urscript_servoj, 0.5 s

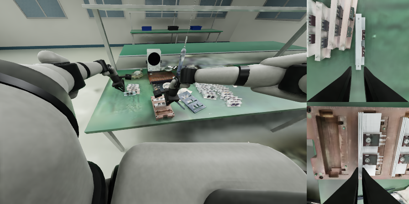R joints -71 40 -76 -112 11 47 -57, 448 -35 62, 0 16 -99, 98 20 3, 5. L joints -69 34 -66 -42 13 0 -72, 605 295 53, 3 -26 -97, -99 -13 0, 19. Torso joints 480. Base. Camera 62 59 475, 70 0 -72, 0 -100 0
servoj([-1.2467, 0.6983, -1.3239, -1.9614, 0.1919, 0.8163, -1.0016]) # right
rq_move(240) # right
servoj([-1.2089, 0.5853, -1.1601, -0.7258, 0.2315, -0.0052, -1.2523]) # left
rq_move(200) # left
set_torso([0.480])
set_base([0.000, 0.000, 0.0000])

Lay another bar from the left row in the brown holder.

servoj([-1.2640, 0.6442, -1.3435, -1.9177, 0.1718, 0.8527, -1.0483]) # right
rq_move(255) # right
set_base([0.000, 0.000, -0.0003])
